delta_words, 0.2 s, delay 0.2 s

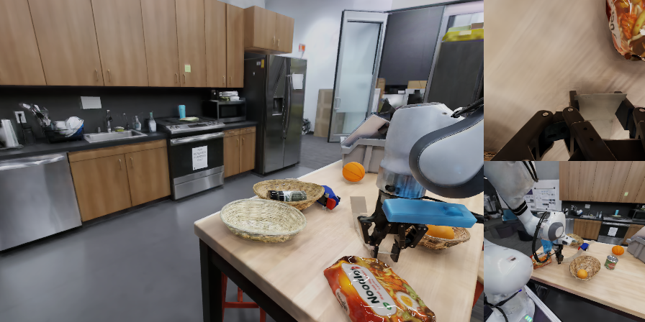R 335 372 449, 0 100 -1, -99 0 14, 42. Camera 393, 0 31 95, 100 -1 0

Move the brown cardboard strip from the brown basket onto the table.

R right 3 down 2 near 3 tipaway 0 close 39
